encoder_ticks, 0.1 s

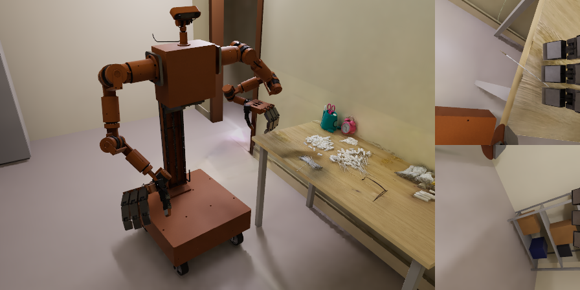R joints 109 -80 -140 -44 -98 93 150, 505 -447 17, 58 15 -80, -16 98 6, 114, tips -129 -30 147, -226 -162 111, -205 -196 107, -176 -221 95. L joints -81 -41 25 107 97 -129 59, 125 465 44, -10 -14 -98, 50 85 -18, 69, tips -134 55 132, -163 133 127, -139 161 124, -111 184 113. Torso joints 584. Base. Camera 1588 -908 987, -72 51 -47, 58 81 0
3290,1142,456,1543,933,3110,3760,114,-129,-30,147,-226,-162,111,-205,-196,107,-176,-221,95,1124,1580,2337,3266,3149,581,2724,69,-134,55,132,-163,133,127,-139,161,124,-111,184,113,584,0,0,2048

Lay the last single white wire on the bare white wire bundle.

3290,1142,456,1543,933,3110,3760,114,-129,-30,147,-225,-162,112,-205,-196,107,-176,-221,95,1137,1571,2317,3156,3191,538,2738,68,-134,55,132,-163,133,128,-139,161,124,-112,185,113,584,0,0,2048
